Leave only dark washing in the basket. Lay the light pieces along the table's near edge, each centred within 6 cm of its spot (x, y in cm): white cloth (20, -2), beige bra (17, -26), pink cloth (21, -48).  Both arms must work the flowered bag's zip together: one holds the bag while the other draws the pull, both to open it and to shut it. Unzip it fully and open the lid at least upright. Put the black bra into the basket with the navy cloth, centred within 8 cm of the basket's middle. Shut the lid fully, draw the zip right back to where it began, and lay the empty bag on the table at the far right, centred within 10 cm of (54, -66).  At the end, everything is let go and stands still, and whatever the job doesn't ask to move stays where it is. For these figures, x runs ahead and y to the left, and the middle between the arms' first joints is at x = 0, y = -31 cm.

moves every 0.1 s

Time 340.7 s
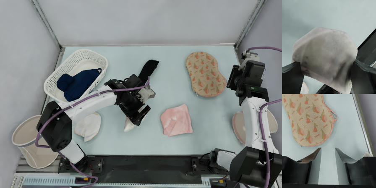C560 R600689374520560578597500475028 L487717340536593503557481420076

L508533482496509499490
L506533488496507500490
L505529492497505499490
L503528493498504499490
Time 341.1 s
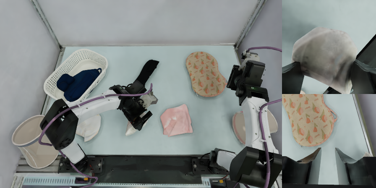C560 R600689374520560578597500475028 L488724338536593501553480418076

L501523491497503499490
L500520491497503499490
L501518492497503499490
L500519491496503500490
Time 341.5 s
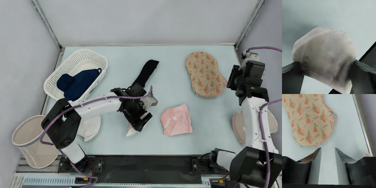C560 R600689374520560578597500475028 L489728339537593502553481417076

L499520490496503500490
L498520490496503500490
L497520489496503500490
L498518490496503500490
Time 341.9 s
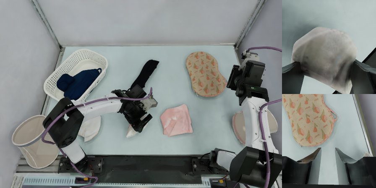C560 R600689374520560578597500475028 L489731339537593502553481417076

L498515490496503500490
L498512490496503500490
L498510490496503501490
L497509489495503501490
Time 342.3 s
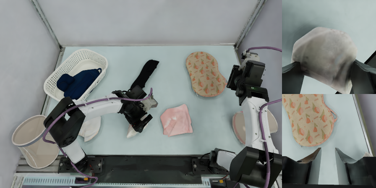C560 R600689374520560578597500475028 L489732339537593502552481417076

L497509489495503501490
L497508489496503501490
L497506492497502501490
L499502495
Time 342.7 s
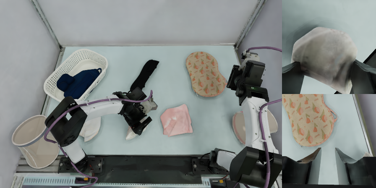C560 R600689374520560578597500475028 L488735336537593498551478417076

hold
hold
hold
hold
hold
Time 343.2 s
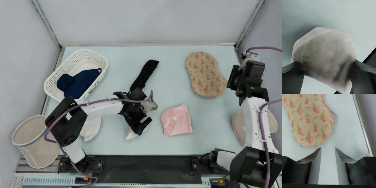C560 R600689374520560578597500475028 L489735336537593497550478416076

L499500500500500500514
L499500500500500500512
L499500500500500500512
hold
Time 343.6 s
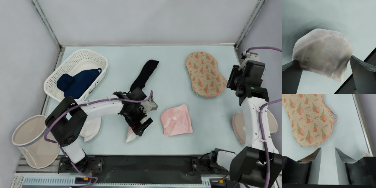C560 R600689374520560578597500475028 L489735336537593497550478416087

hold
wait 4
L495488501
L490477501
L487459501
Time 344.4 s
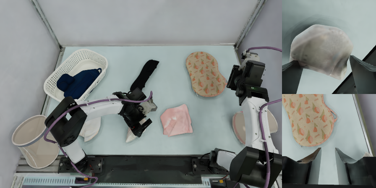C560 R600689374520560578597500475028 L487735335535593496550477416087

L488442504
L493435519504496498500
L495437529506493499500
L496458537506490502500
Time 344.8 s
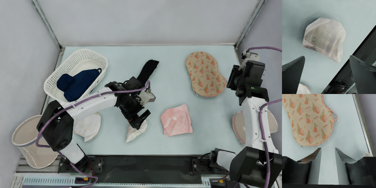C560 R600689374520560578597500475028 L486717340538592500551479417087

L496477542506488504500
L497492545506486506500
L499500549506485507500
L501498553508483506500
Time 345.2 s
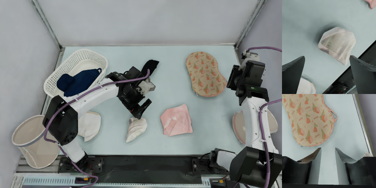C560 R600689374520560578597500475028 L487715351535594507560484421087

L502494555509483504500
L503492557510483503500
L503492559511482503500
L504493559511483503500
